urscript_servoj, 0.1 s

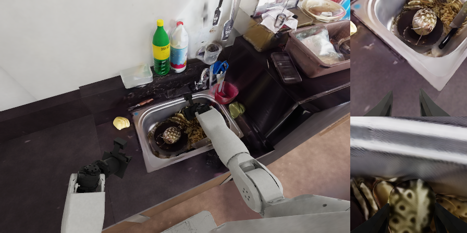R joints -17 -4 -6 54 11 -30 15, 695 -285 -50, 63 8 -77, 12 -99 0, 51. L joints -8 21 -13 -109 -17 44 49, 483 115 131, 41 -51 -75, -78 -63 0, 32. Torso joints -45. Base. Head -24 58. Camera 178 30 831, 49 -22 -84, -40 -92 0
servoj([-0.2883, -0.0620, -0.1066, 0.9361, 0.1884, -0.5178, 0.2703]) # right
rq_move(111) # right
servoj([-0.1378, 0.3616, -0.2247, -1.8979, -0.2896, 0.7664, 0.8467]) # left
rq_move(165) # left
set_torso([-0.045])
set_base([0.000, 0.000, 0.0000])
set_head([-0.4194, 1.0066])

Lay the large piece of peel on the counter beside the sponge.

servoj([-0.2228, -0.0944, -0.0465, 1.1029, 0.1880, -0.5813, 0.3659]) # right
rq_move(126) # right
